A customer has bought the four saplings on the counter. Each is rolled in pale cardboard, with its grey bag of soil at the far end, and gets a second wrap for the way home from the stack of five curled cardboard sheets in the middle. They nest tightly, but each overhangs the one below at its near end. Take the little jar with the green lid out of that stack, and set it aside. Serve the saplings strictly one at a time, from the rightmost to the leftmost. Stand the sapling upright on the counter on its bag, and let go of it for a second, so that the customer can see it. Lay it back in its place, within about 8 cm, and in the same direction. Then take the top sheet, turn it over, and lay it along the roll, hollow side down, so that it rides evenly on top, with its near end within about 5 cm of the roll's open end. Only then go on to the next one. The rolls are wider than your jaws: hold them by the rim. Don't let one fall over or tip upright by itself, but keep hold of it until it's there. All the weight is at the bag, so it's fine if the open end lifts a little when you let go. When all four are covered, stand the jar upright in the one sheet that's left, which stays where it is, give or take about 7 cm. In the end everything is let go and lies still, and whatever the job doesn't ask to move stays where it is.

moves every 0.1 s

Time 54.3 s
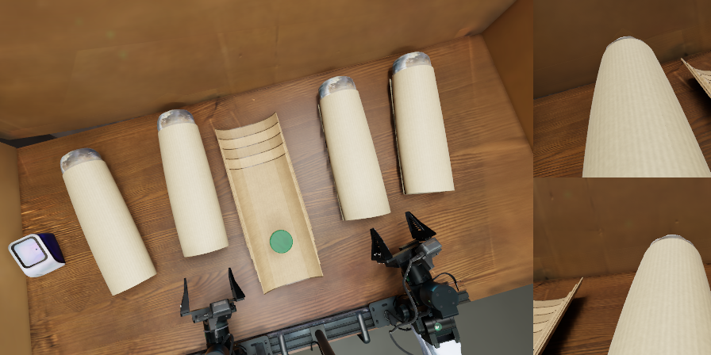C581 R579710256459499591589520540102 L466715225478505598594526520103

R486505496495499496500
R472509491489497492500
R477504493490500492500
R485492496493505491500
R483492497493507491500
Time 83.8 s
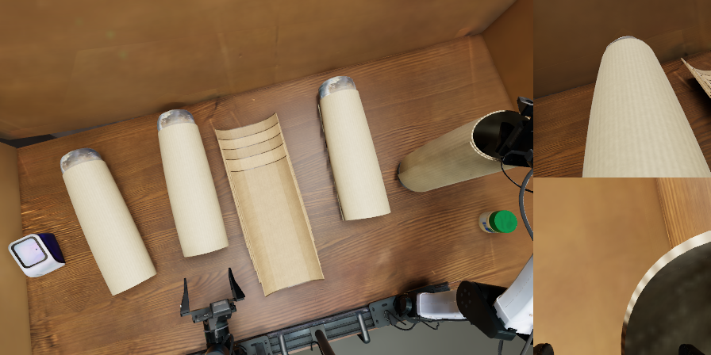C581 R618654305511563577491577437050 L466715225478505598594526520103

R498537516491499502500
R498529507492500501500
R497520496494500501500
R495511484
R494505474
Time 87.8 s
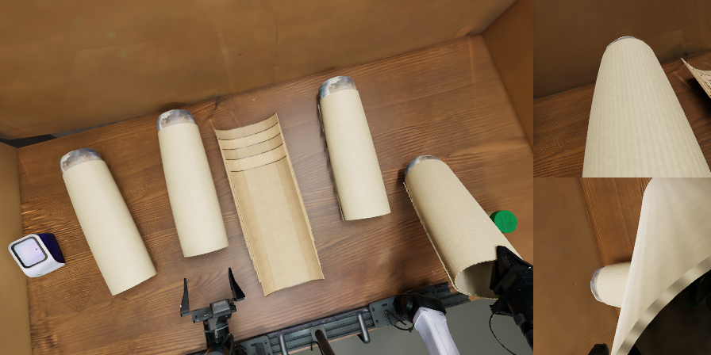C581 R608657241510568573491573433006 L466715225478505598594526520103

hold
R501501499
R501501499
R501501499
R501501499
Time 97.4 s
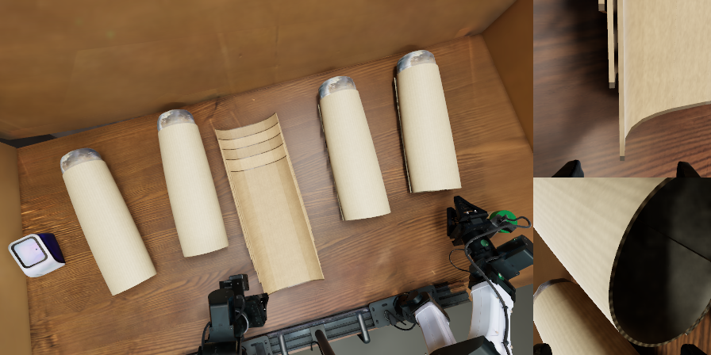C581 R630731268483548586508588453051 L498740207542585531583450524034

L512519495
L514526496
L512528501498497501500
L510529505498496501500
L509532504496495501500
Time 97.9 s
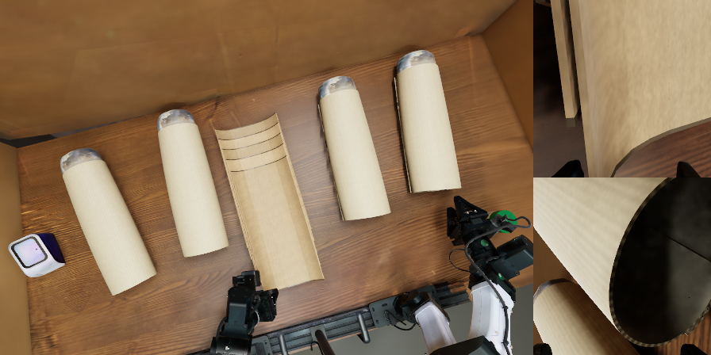C581 R630731268483548586508588453051 L506750209544583533583448519034

L504522501496495502494
L499512498496495502494
L496504499498496502488
L497501501500498501488
L497501501500498501488
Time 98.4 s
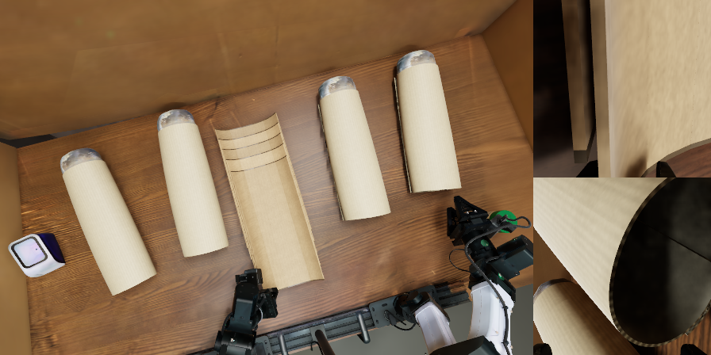C581 R630731268483548586508588453051 L507755208543585531583450524016

L497501501500499501490
L497501501500499501492
L498500501500499501494
L499500500500500501495
hold
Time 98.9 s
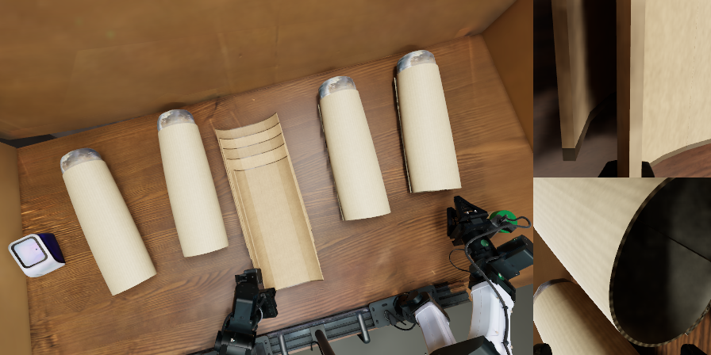C581 R630731268483548586508588453051 L506755208543585531583450524004

hold
hold
R499478500500500500506 L499484500500500501504
R497456499500500500506 L499468500
R490445499505498498507 L501453508503499500500
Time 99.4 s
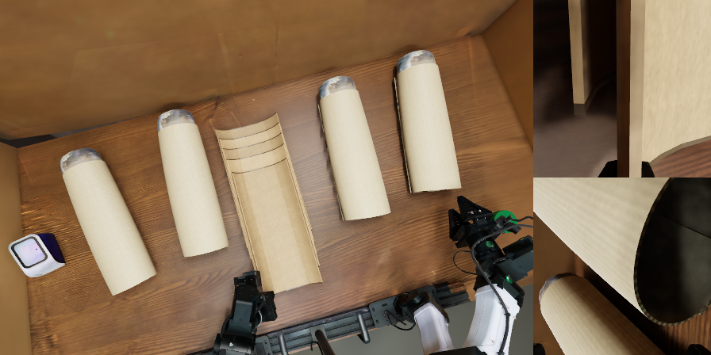C581 R628723267483549586506587452058 L505751206540587528584453526004

R481449498508497498500 L503447515504498498500
R467472494507495501505 L505448522506496496500
R459485493506493503500 L507450526507495495500
R457496492505493505500 L507455525506494495500
R454509491502493508500 L507458527504493495500
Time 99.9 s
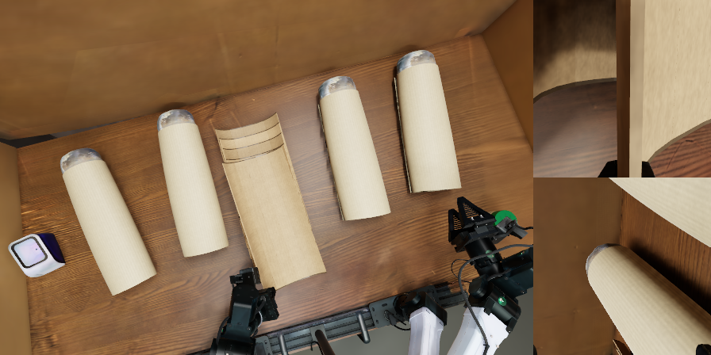C581 R618707266480538590515592464063 L506735212541585534581450529004

R454513492501494509500 L507459529504493495500
R455511493501495508500 L507459530504492495500
R472514495498499507500 L506469521504494496500
R475515497498500506507 L506467522504494495500
R472516498498500505507 L507465525504493495500
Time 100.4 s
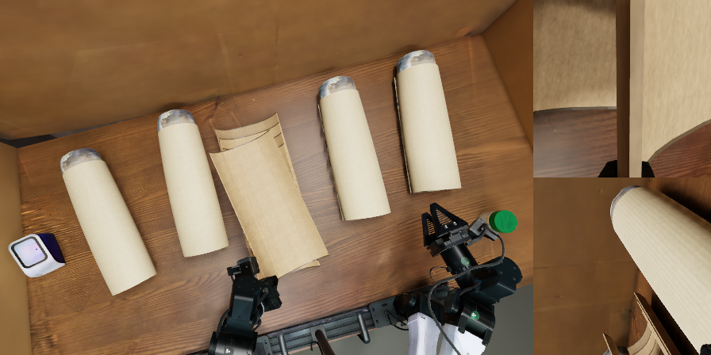C581 R598705262465529589514596475068 L507724222540583539576446537004

R464515497499499505500 L508458531504492494500
R479515499498503505500 L506467523504494495500
R483516499497504505500 L506467522504493495500
R478516497498504504500 L506465524504493495500
R469514495499501503500 L507458530505492495500
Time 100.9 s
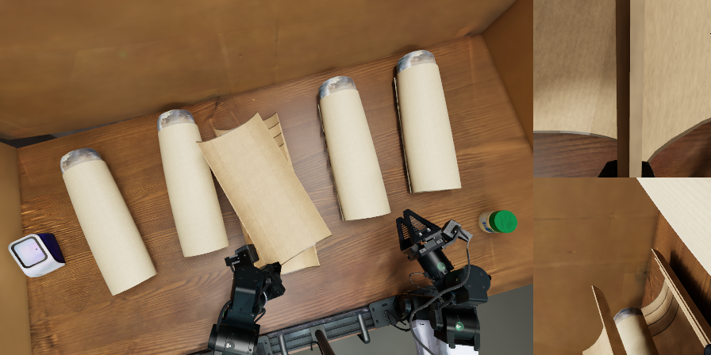C581 R582704258454522586512597481070 L508713232541579545569441542004

R484515499498505503500 L506467522504494496500
R488516499498507502506 L506468521503494496500
R483515496499506502506 L506465523503493496500
R473513492501503502500 L507458529505492495500
R488513498500507502500 L506466522505494496500
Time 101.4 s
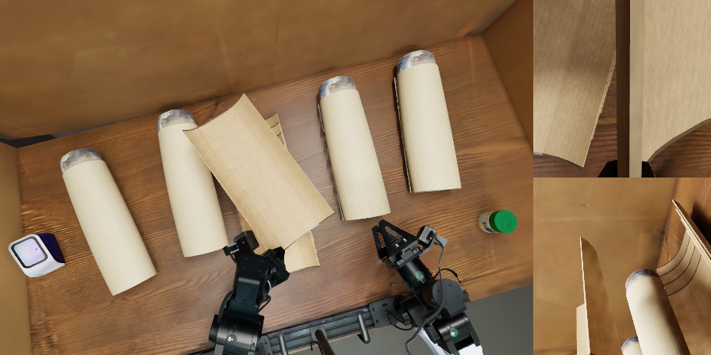C581 R568703253446517583510598486075 L510704240539577550563438547004

R490515499500509501500 L504478512503496497500
R484513496501507501500 L503487505502498498500
R474513491501504501500 L503488503
R488519499499507499500 L504488503503501499500
R487522501498508498507 L504488503503501499500
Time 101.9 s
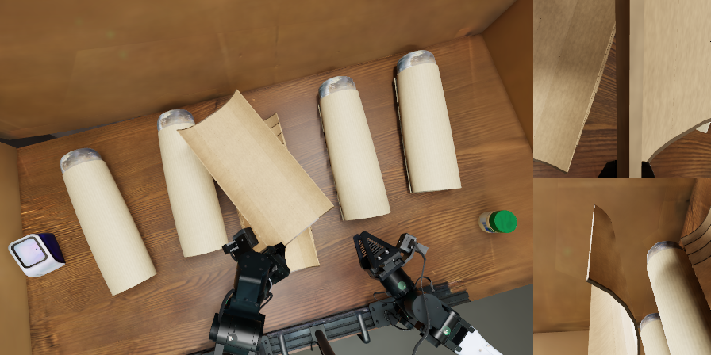C581 R556701248442509581504600492077 L510700242539576553559436549004

R481519499500506499507 L503490502503501499500
R470519493501502498500 L502494501
R483524497499504496500 L501496501
R482523499500504495500 L501497501
R476518498501503498500 L501498500
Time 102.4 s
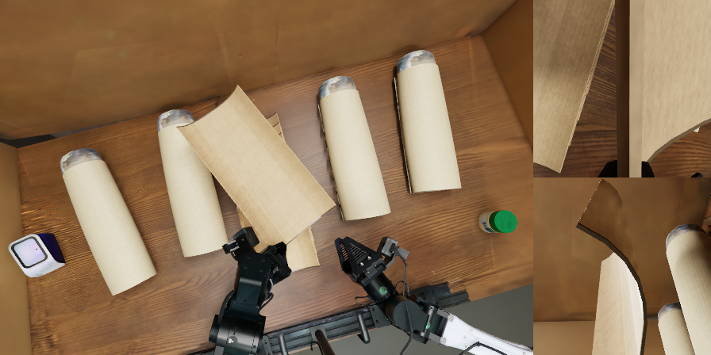C581 R545699245439503579499600496082 L510698243539575554559435547004

R470520496501501496500
R470521501501501495500
R473515505502501496500
R481511505502501496500
R485506508502501497500
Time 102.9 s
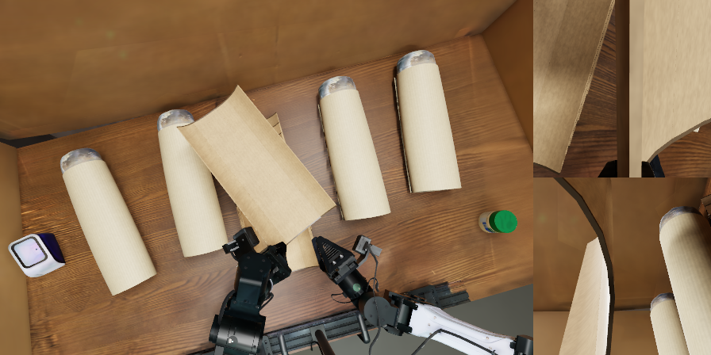C581 R531704245437503578500600497082 L511698243539575554559435547004

R487501511
R486503513
R491505509501500497500
R492503507
R493502507
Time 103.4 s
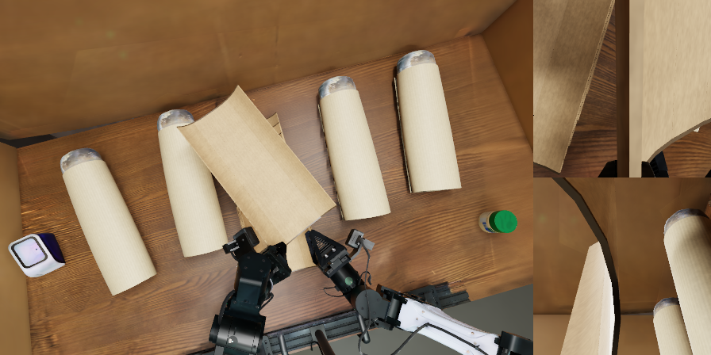C581 R527704249438502578500600498082 L511698243539575554559435547004

R492503508
R493504507
R493504507
R493503507
R494503506
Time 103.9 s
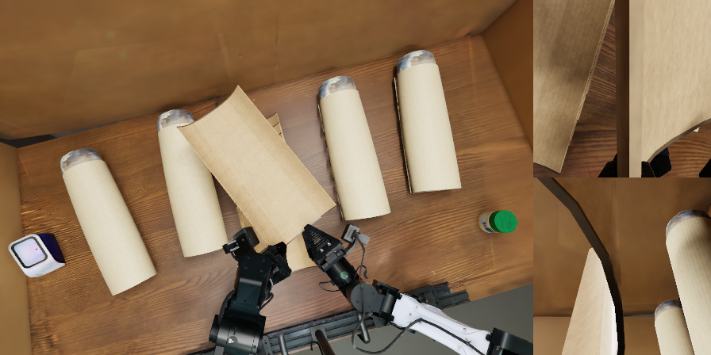C581 R525704252437502578500600498082 L511698243539575554559435547004

R496504504
R497504502
R498504501
R499503501
R499504501
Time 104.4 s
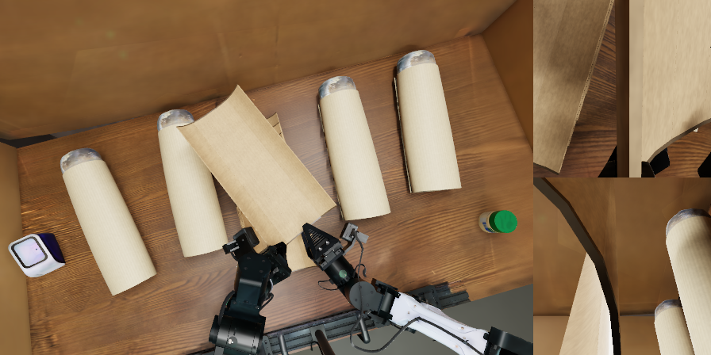C581 R524704253437502578500600498082 L511698243539574554559435547004

R499503501
R499504501
R500502501
hold
hold
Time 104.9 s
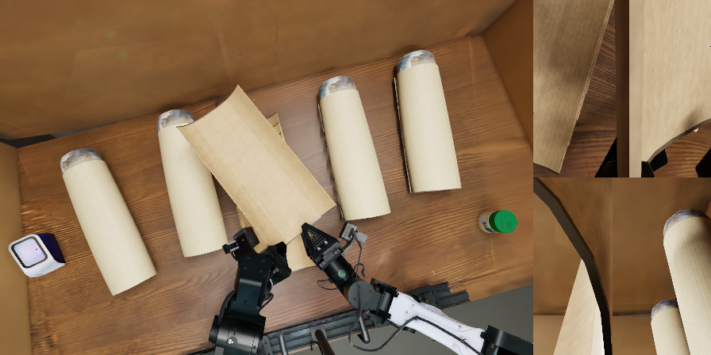C581 R524705253437502578502600498082 L511698243539574554559435547004

hold
R496500502499501500494
R492499503499502500494
R493498502499501500488
R498500501499502500488
R501501500499502500488
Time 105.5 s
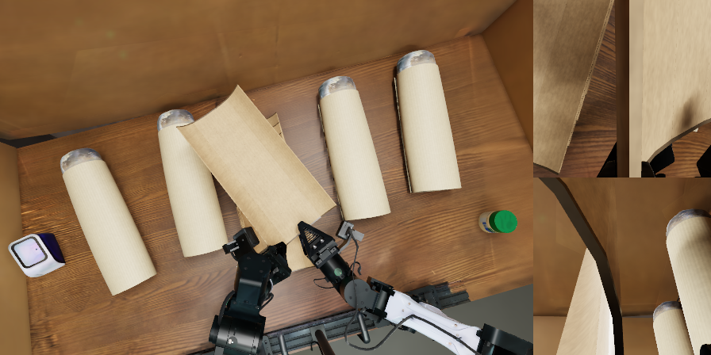C581 R522704254437502578502600499066 L511698243539574554559435547004

R501502500499502500488
R501502500499501500488
R500502499499501500488
R500501499499501500488
R500501499499500500488
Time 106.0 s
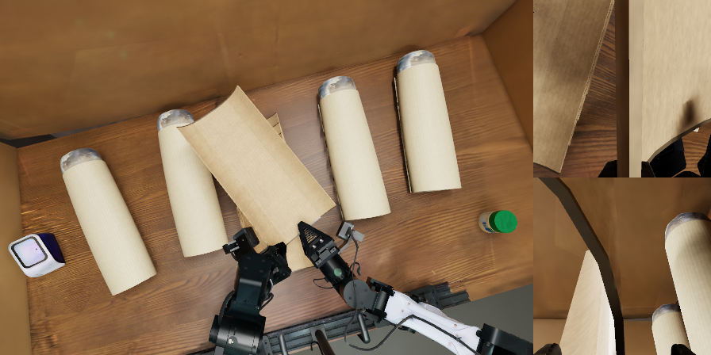C581 R522704254438503579502600498041 L511698243539575554559435547004

R500501500499500500488
R500500500500500501488
R500499500500500501488
R500500500500500501488
R500499500500500501488
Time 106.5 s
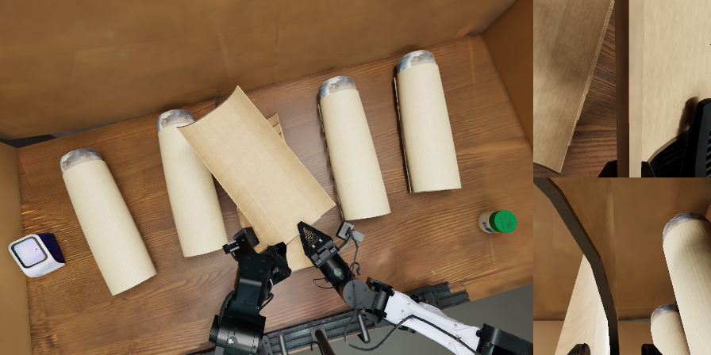C581 R522704254439503579502600498018 L511698243539575554559435547004

R500500500500500500489
R500500500500500500491
R500500500500500500493
R500500500500500500495
hold
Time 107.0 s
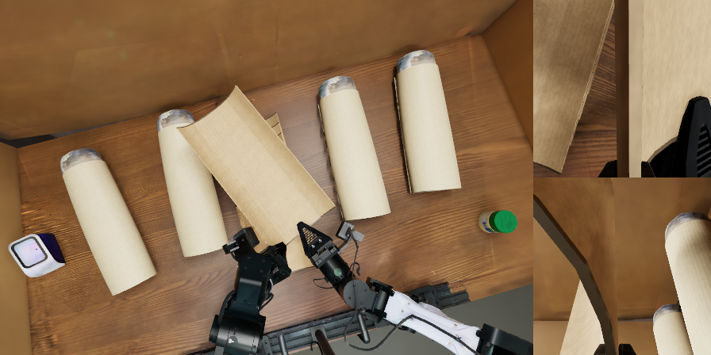C581 R522704254439503579501600498002 L510699243539575554559435548004

hold
hold
R500501500500500499504 L500499501500500500526
L500499501500500500526
L500499500500500500515
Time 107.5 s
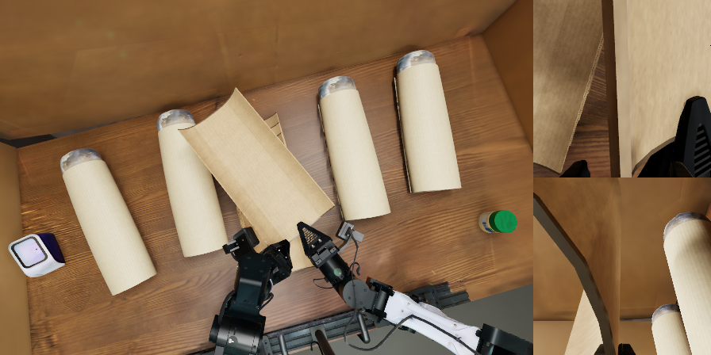C581 R522704254439503579502600497002 L510699243539575554559435547029

hold
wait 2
L494488492
L488476484
L484465479
R515498503503502496500 L480475480503505501500
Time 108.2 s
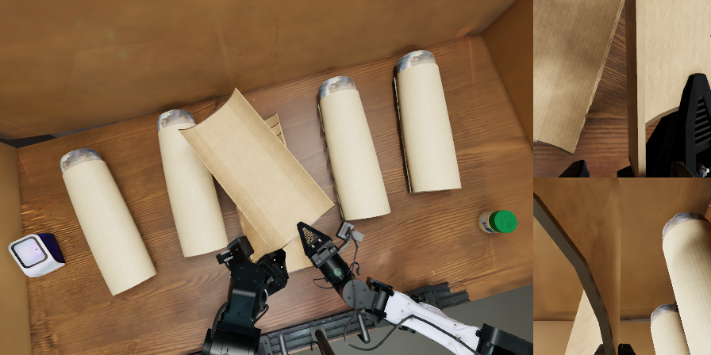C581 R522705254439504579503600497002 L507693237538576553560437549030

R530497506504504492500 L479494479500511503500
R541494508506505489500 L480510478497516505500
R546496509507505488500 L481514479498519505500
R545501508507504486500 L482515477499520505500
R543504507507502485500 L482518476498521505500
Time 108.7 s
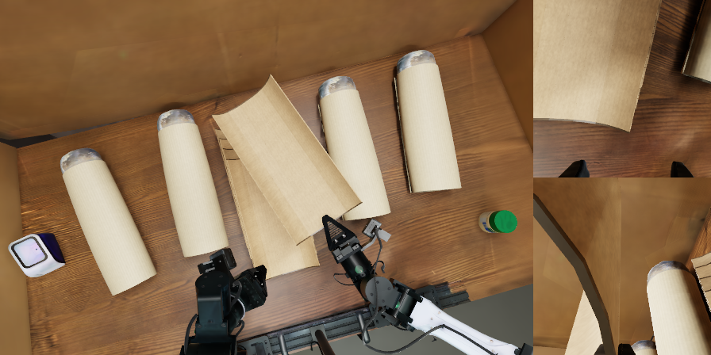C581 R539701258448506585517599503002 L496696228538582544572444542030

R542505506507502484500 L483520474497521505500
R540504506507501484500 L482521475497522505500
R538505505506501484500 L482522475497521504500
R537505505506501484500 L489517484499516502500
R537506504506500484500 L497511493500511500500
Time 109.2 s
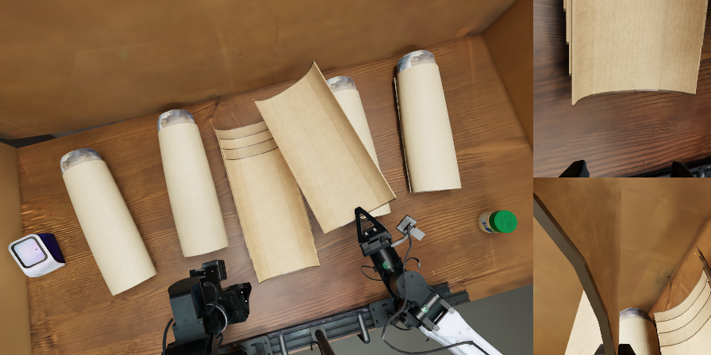C581 R556699263457508590533594508002 L488702219538586533583452529030

R536507504506500484500 L503506497499507498500
R534507504506499484500 L503506497498503497500
R533508504505498483500 L503506497497501496500
R532508504505498483500 L503506497496501496500
R530508504504497483500 L502504497497500496500
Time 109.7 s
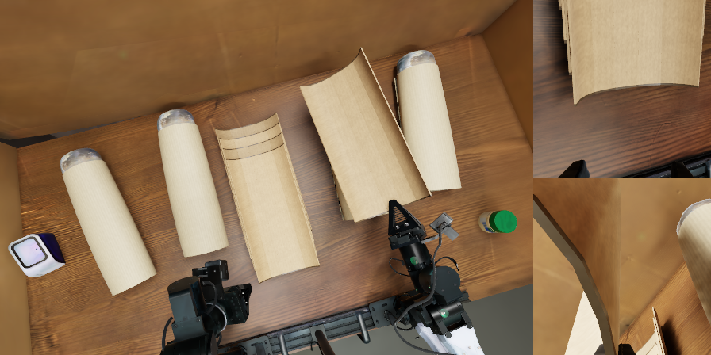C581 R578697267469507595553584511002 L489703219540586531584452524030

R529507503505497483500 L501503499498500497500
R528506503505496484500
R528505503505496484500
R528504504505496484500
R526505505505496484500
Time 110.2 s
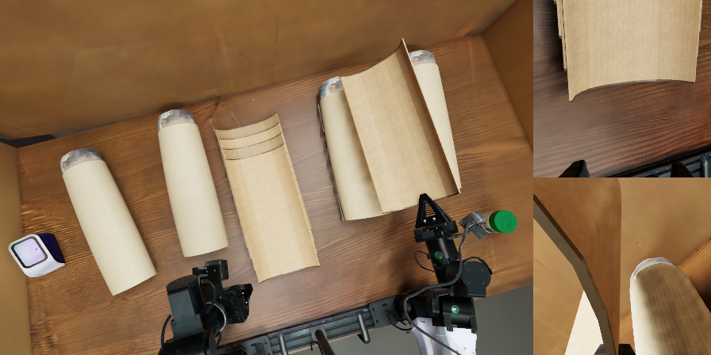C581 R596697271479506598569572510002 L489703218542585531583450524030

R527504506504496484500
R528503506504496484500
R529502506505497484500
R529497506506497484500
R530495506506497484500
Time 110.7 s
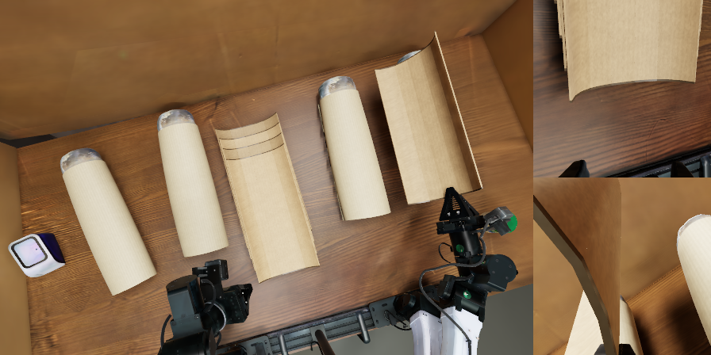C581 R611698274485505599581558509002 L489703218542585530583450524030

R531494507506498484500
R531491508507499484500
R532492508507499484500
R534491507507500484500
R521493504507499468500
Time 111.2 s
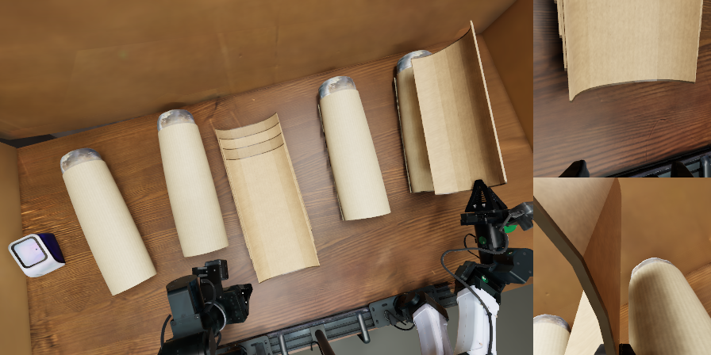C581 R629697279492500600592539507002 L489703218542585530583450524030

R506496501506497453500
R497495499507497439500
R497493499508497432500
R499494499508498429500
R499494499508499427500
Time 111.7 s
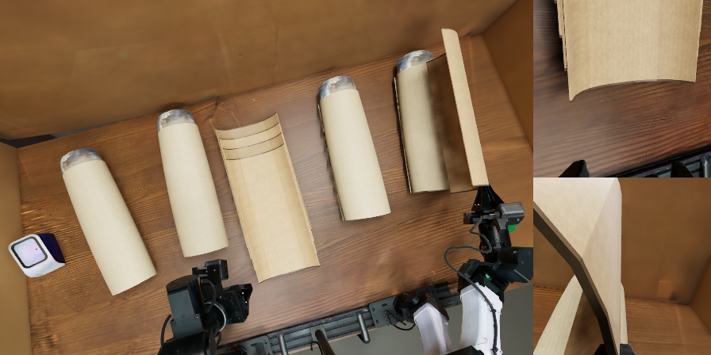C581 R629697279490500599597476510002 L489703218542585530583450524030

R499496499508499427500
R500497498508499427500
R500496498508499427500
R500496499508499427500
R499511497504498445500
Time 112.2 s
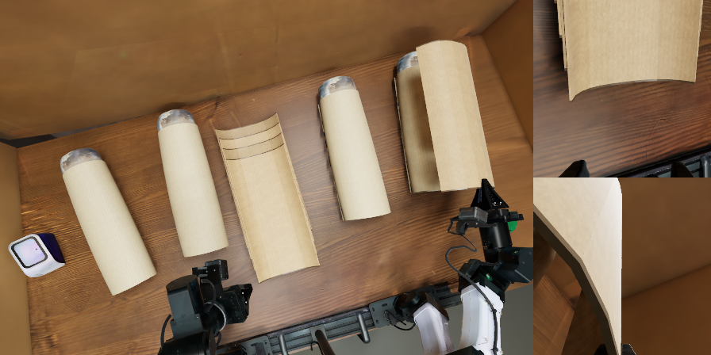C581 R629696279490501599535406504002 L489703218542585530583450524030

R499527496500498462500
R499529495497498479500
R498541493494498487500
R497546491494498490500
R496542492494498494500
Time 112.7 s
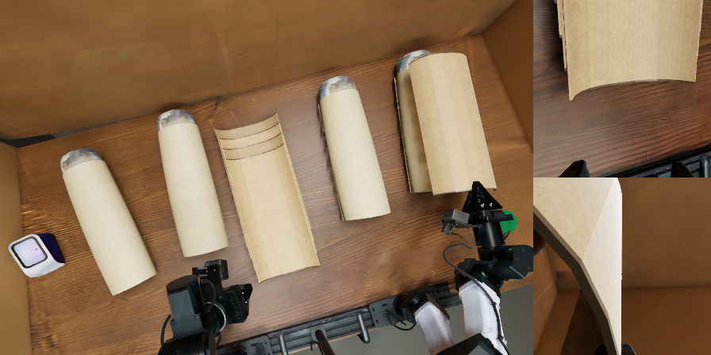C581 R630707279490507599507401507002 L489703218542585530583450524030

R496540491494498495500
R496534492495498495500
R496535491495498496500
R495531492495497497500
R495526492496498498500
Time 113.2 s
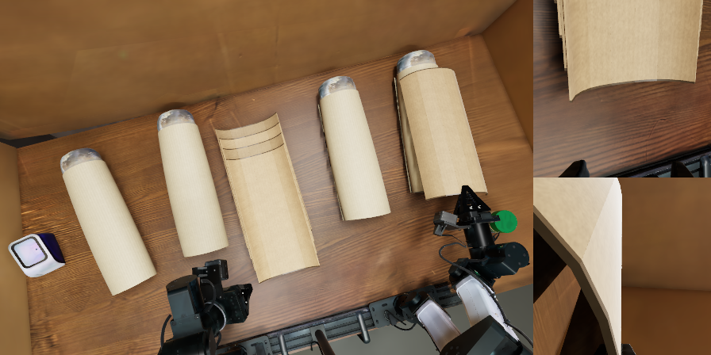C581 R630718278490513599500401513002 L489703218542585530583450524030

R494522493496498500500
R494520493496498501500
R494520493496498502500
R494522493495498503500
R494524493495499503500
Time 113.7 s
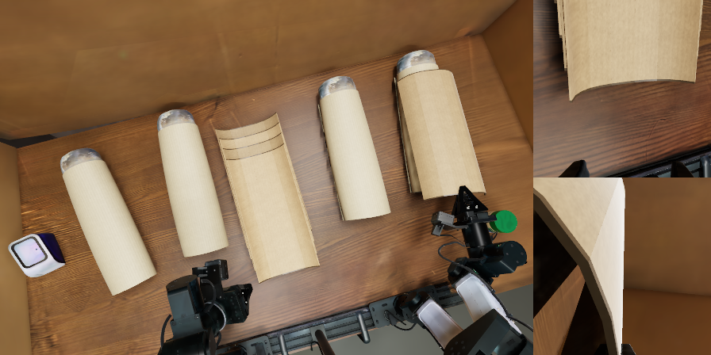C581 R630720278490514598496401514002 L489703218542585530583450524030

R494525492494499504500
R494525492494499504500
R494523491494499505500
R494522491494499505500
R493520491495500505500
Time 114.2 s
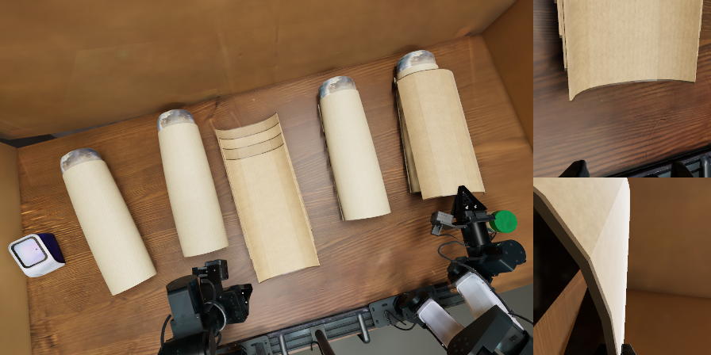C581 R631721278490515598494401515002 L489703218542585530583450524030

R493520491495500505500
R493520491495500506500
R495516493496500505500
R497512495497500504500
R498508497497500503500
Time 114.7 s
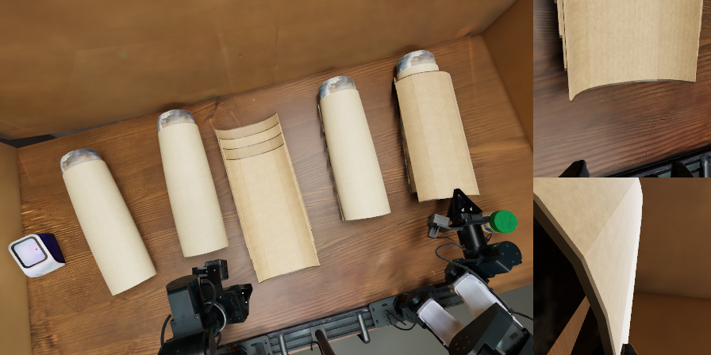C581 R629725277489517598497402517003 L489703218542585530583450524030

R499505498
R499503499
R499502499
R499502499
hold
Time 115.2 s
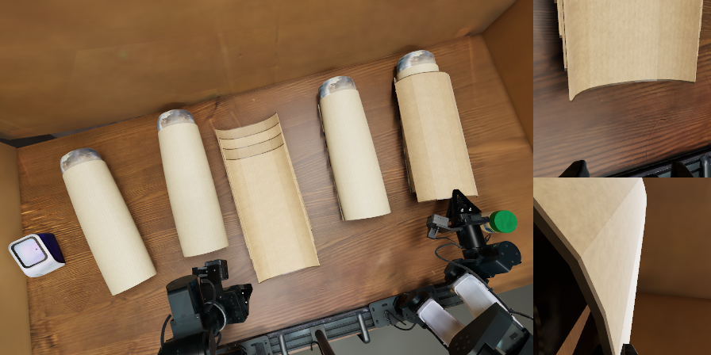C581 R629726276489518598498402518004 L489703218542585530583450524030

R500500500500500500504
hold
hold
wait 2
R500500500500500500514
R500500500500500500509
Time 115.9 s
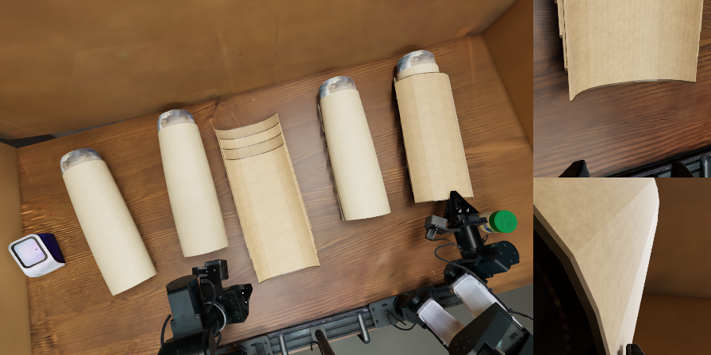C581 R628729275488522597502403522012 L489703218542585530583450524030

R502492503503500498500
R504487505504500496500
R504488504504500496500
R504489504504500497500
R504490504503500497500
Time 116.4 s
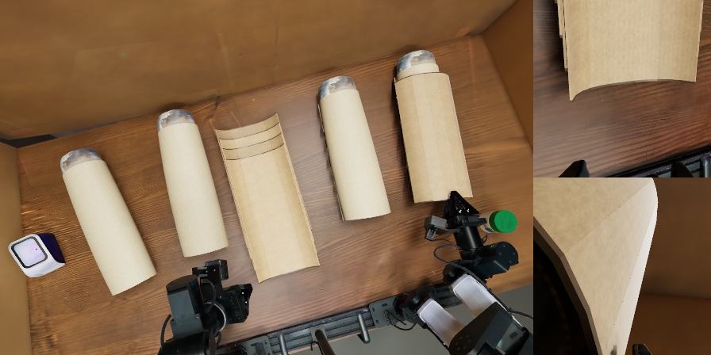C581 R628728275488521597500402521013 L489703218542585530583450524030

R503502504500500498511
R502513504498501499511
R501521504496501499520
R500525503494502499514
R498523503494501498525
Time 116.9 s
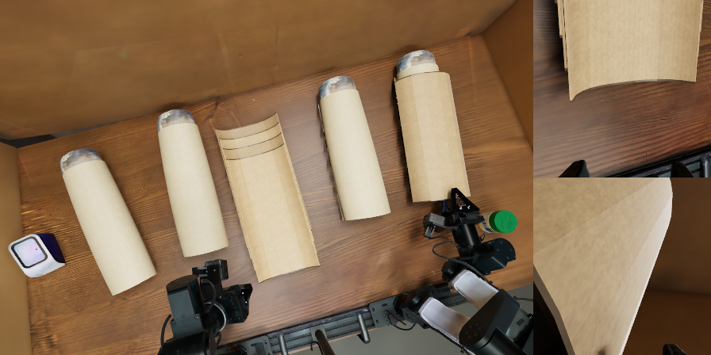C581 R629733277490524597500403524042 L489703218542585530583450524030

R498521503495500498519
R499515502497500498527
R499509501498499499518
R498504501499499499509
R497503501
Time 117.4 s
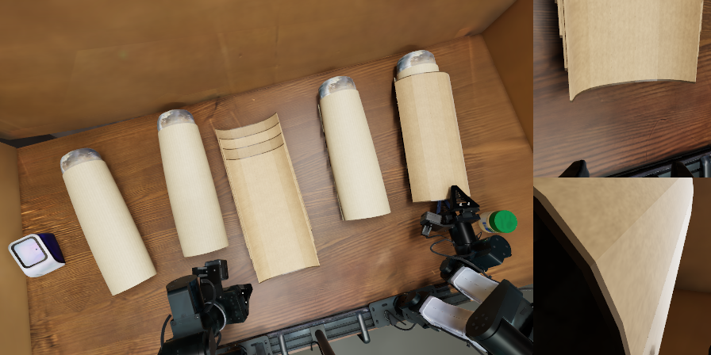C581 R630737277491527596500404527073 L489703218542585530583450524030

R497503501
R497503501
R499501490498499500500
R501498480496500501500
R501493472497500501500
